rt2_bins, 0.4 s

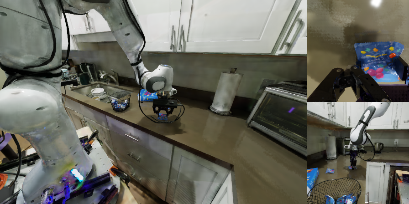R 520 -44 34, 7 5 -100, -64 77 0, 56. Camera 49 -421 448, 63 63 -45, 71 -70 1

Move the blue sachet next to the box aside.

0 125 121 116 127 128 126 141
